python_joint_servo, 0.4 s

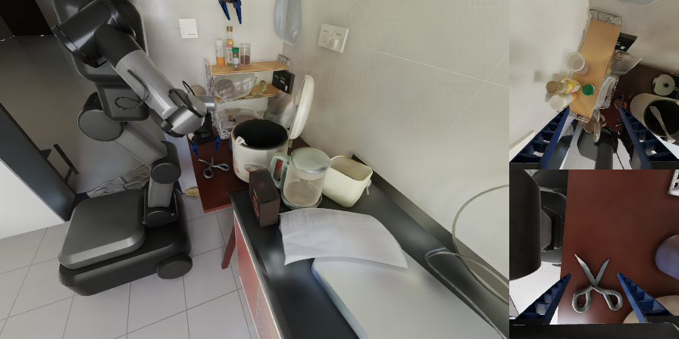R joints -38 -32 70 -100 141 -75 64, 224 -52 57, -3 10 -99, 98 18 -1, 90. L joints 25 166 38 -71 -42 -75 -130, 486 243 591, 32 18 -93, 32 -94 -8, 89. Camera 134 -930 695, 29 69 -66, 93 -36 2
right.servo_j([-0.666, -0.561, 1.216, -1.745, 2.454, -1.313, 1.116])
right.gripper.move(0.090)
left.servo_j([0.442, 2.898, 0.666, -1.234, -0.739, -1.305, -2.270])
left.gripper.move(0.089)

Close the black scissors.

right.servo_j([-0.667, -0.490, 1.290, -1.556, 2.481, -1.167, 1.086])
right.gripper.move(0.086)
left.gripper.move(0.090)
